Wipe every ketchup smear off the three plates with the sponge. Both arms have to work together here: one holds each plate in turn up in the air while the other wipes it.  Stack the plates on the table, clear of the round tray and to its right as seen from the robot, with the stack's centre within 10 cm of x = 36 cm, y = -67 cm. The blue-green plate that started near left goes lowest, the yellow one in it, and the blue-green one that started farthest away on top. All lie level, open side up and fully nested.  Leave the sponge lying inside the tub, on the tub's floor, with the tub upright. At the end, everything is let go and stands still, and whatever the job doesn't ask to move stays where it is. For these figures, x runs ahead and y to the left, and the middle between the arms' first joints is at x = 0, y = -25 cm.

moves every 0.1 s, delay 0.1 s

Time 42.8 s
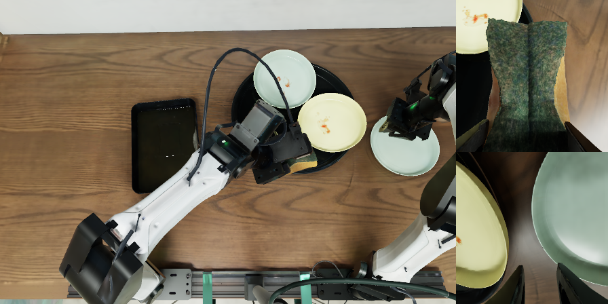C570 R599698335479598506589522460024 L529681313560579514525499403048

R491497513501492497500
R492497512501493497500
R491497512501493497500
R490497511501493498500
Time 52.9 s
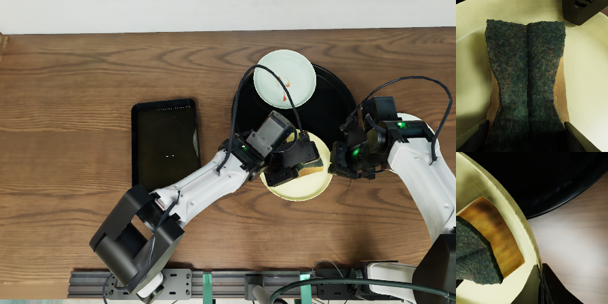C570 R561696308468595504593532484003 L537697316561578512523497403048

L471509518499499502490
L470510504
L469510492500499502490
R502500500 L474511478500499503490
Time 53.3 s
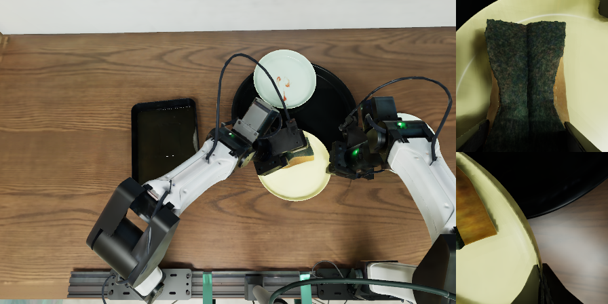C570 R560696308466594503593535485003 L531696321563577513523497403048

R502500502 L481510471500498504490
R502500503 L494510468500498504490
R502500502 L503509467500498505490
R502500502 L512508473498498505490
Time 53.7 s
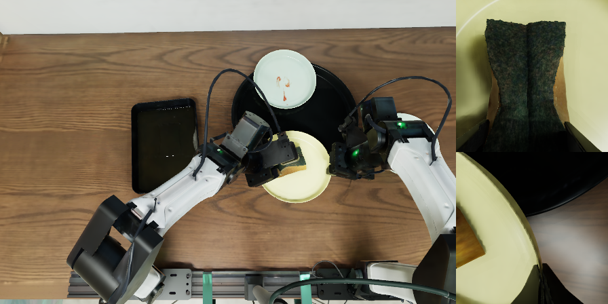C570 R560696308466594503593534487003 L527696316562577515523500403048

R500500502 L517507481498498504490
R500499502 L518507496498497504490
R499499502 L520506507498497503490
R499499501 L515506520497497503490
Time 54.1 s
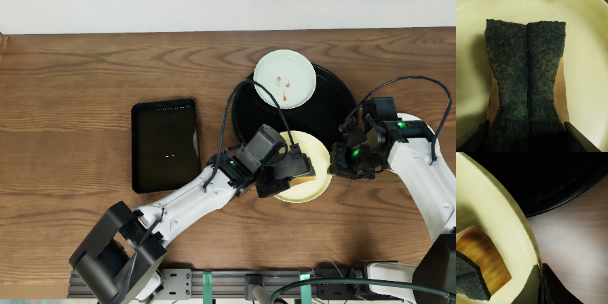C570 R561696308467595503594533486003 L533697310561578515523501403048

L507505527497498503490
L496506530497498503490
R498499500 L486506533498498502490
L476507526
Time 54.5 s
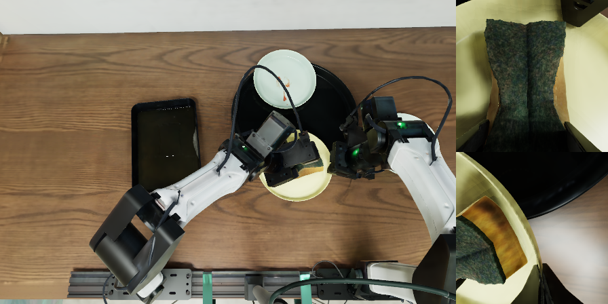C570 R561696308468595504593533485003 L537697315561579512523498403048

L470508519500499502490
L470509504
L470510491500499502490
R502500501 L475509478
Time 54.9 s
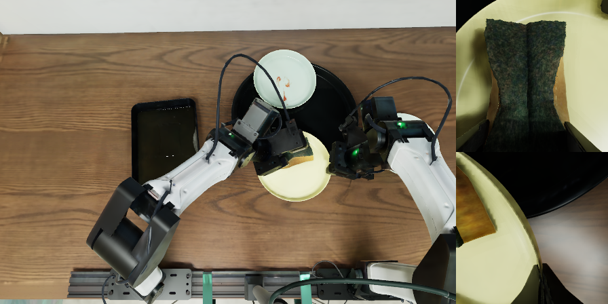C570 R560696308466594503593534485003 L531697321562577513523498403048

R502500502 L482508471500499503490
R502500503 L495496470500499504490
R502500503 L505484472500498504490
R502500502 L512469485499498503490
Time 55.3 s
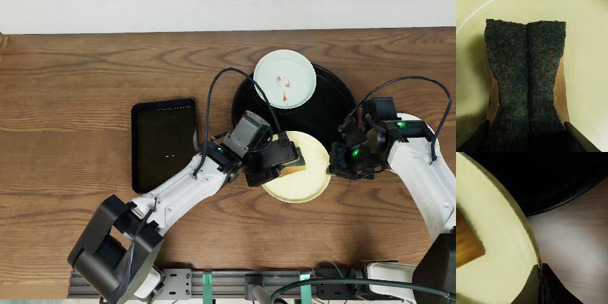C570 R560696308466594502593534486003 L527696315562577514523500403048

R502501501 L516455500500497501490
R501502499 L510449513502497498490
R502503497 L504451515504498495490
R503504496 L500469509503498496490
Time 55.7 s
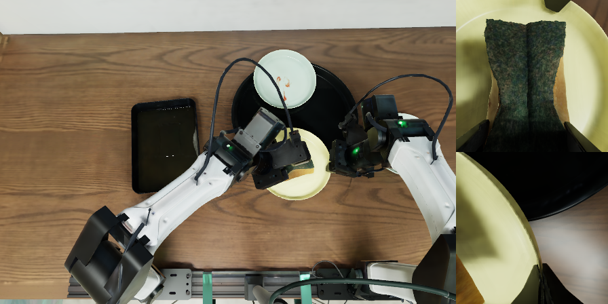C570 R560695309465594504593535487003 L529687311557581511523497403048

R503504497 L500477506503499496490
R502504496 L502478505504499496490
R502503496 L502478505504499496490
R502503497 L503478505504499495490
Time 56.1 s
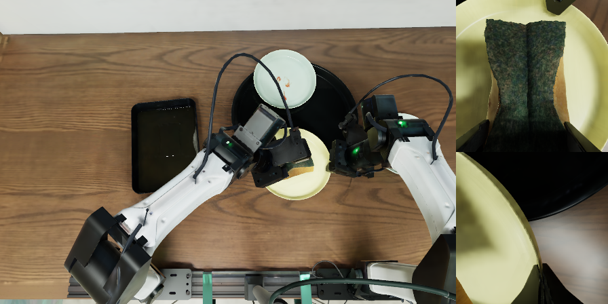C570 R560695309465594504593535486003 L529686311556582511524497403048

R502503497 L503478505504499495490
R501503497 L502480505503499496490
R501503497 L502487504502500497490
R501503497 L501495501
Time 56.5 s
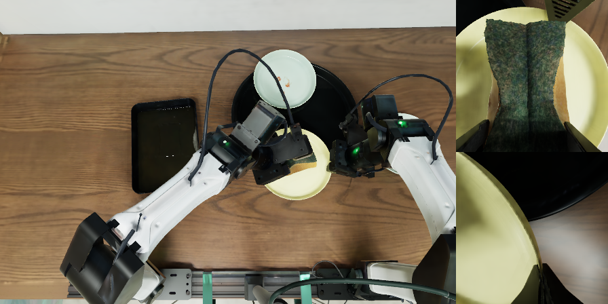C570 R560695309466594504593534486003 L529681313559579514524500403048

R500502497
R500502497 L500501498
R500501498 L500501499
hold
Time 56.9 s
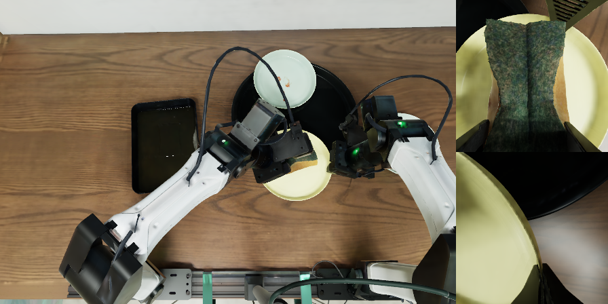C570 R560695309467594504593534486003 L530680313560579515524500403048

L500502499
hold
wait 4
R511500500500504500497
R523500501500509500497
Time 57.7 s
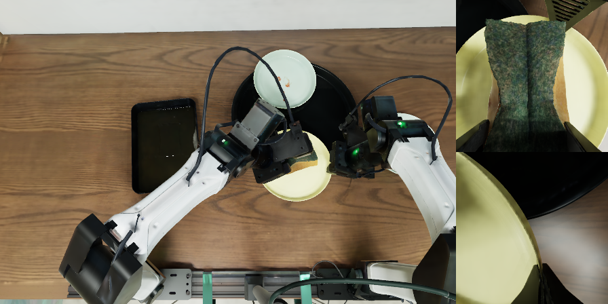C570 R561696309467594503593534485003 L530680313560579514524499403048

R535500502501514500497
R541499503501516500497
R536497503502513500497
R537496504503513500497
